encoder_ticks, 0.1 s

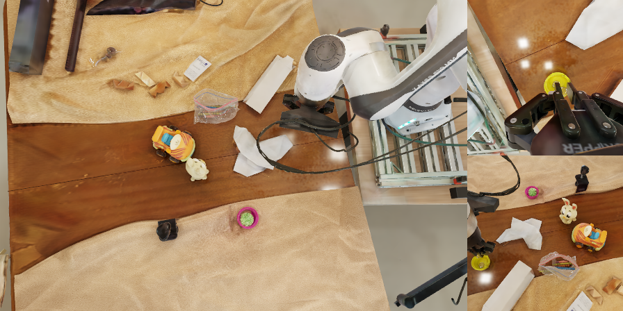R joints 21 -15 -16 -167 -9 146 120, 310 38 82, -10 -1 -99, 96 -27 -9, 17. Camera 525 344 974, -1 -21 -98, -100 5 0
2285,1881,1868,152,1945,3709,3409,17

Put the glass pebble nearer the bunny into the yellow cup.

2275,1895,1856,143,1939,3736,3388,0
